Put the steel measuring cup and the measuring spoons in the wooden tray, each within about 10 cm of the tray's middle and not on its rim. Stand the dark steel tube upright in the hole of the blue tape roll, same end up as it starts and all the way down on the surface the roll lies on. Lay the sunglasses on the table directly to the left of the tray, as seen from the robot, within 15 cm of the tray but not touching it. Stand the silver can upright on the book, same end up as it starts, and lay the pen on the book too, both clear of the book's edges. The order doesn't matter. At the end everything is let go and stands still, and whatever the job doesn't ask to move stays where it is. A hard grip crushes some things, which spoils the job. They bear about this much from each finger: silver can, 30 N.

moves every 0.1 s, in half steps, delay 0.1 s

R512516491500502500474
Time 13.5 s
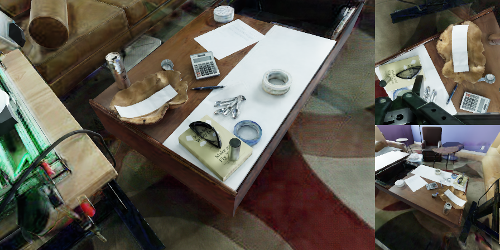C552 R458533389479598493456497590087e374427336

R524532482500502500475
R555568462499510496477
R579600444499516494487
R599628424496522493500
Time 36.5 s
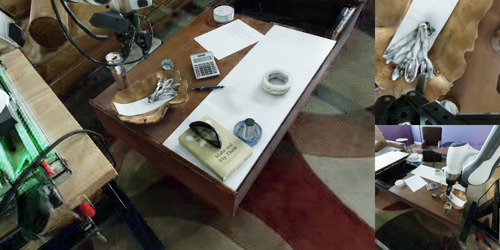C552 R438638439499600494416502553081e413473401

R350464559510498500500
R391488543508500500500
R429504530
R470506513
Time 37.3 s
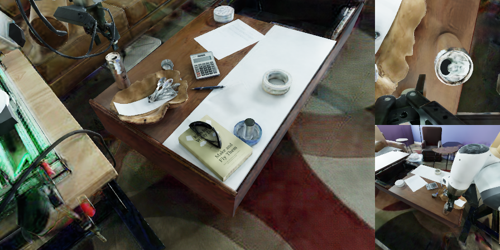C552 R413634448500600499415500552081e398469406

R503500503
R501500504
R499500504
R497500505
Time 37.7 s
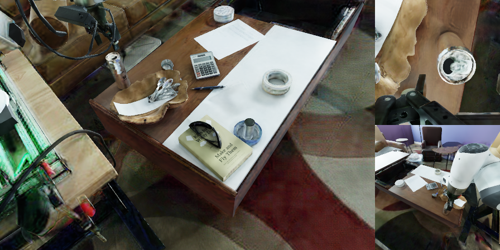C552 R414634448500600500415500553081e398469406

R499500504
hold
hold
hold
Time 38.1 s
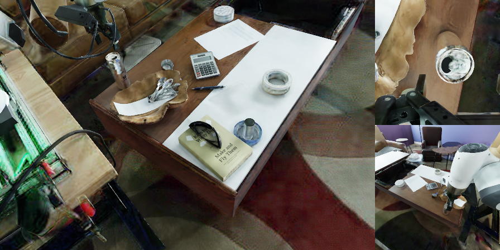C552 R413634449500600500415500553081e398469406

hold
hold
R498520499
R498538499
R498564500
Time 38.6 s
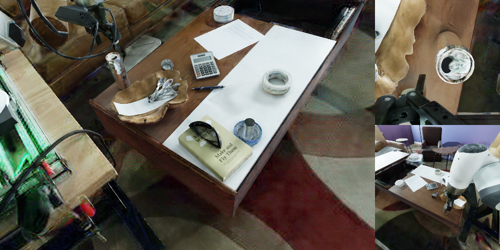C552 R413635449499600500415500552081e399470406

R500584502
R501584504
R501578506
R502560508
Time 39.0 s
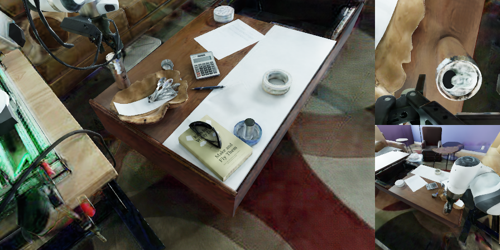C552 R413645448499600499415500552081e400478410

R504542509
R504526509
R504516507
R503508505
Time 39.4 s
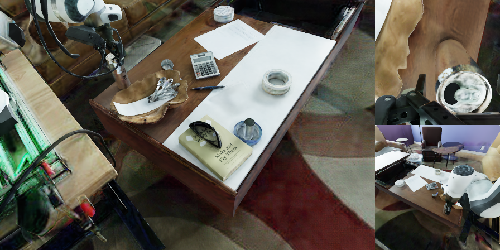C552 R413652448499600499415500552081e401484412

R503504503
hold
hold
R500500502500500498471
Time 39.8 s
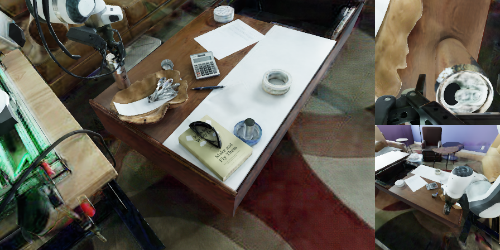C552 R413652449499600499415500552081e401485413

R500500500500500498471
R500500500500500498474
R500500500500500498484
R500500500500500498493
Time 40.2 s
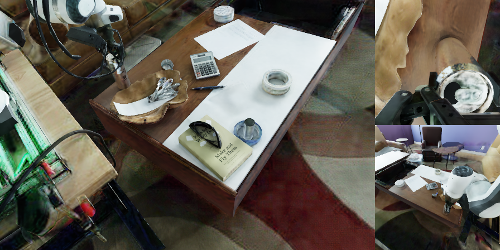C552 R413652449499600500415499552056e401485413

hold
hold
hold
hold
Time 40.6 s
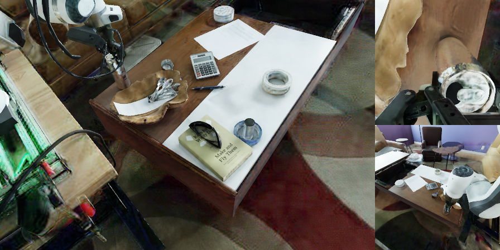C552 R413652449500600500415500552053e400485413

hold
hold
R501480498
R501460498
R501422498
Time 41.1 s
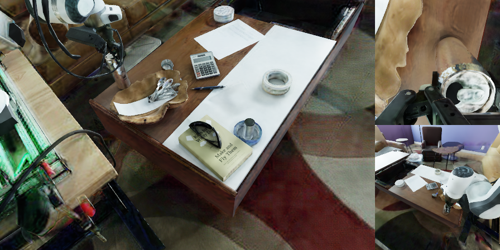C552 R413652449500600500415500552053e400485413

R499386496
R496378491
R494384483
R492414475495500503500
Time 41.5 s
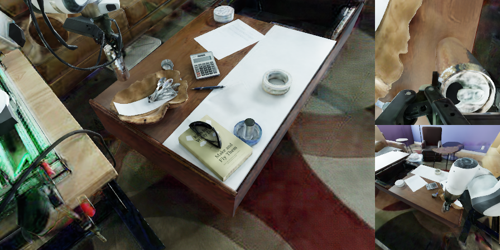C552 R414642452501600502415500552053e399478410

R491444473493500504500
R491468473493500504500
R492480477495500503500
R493484481
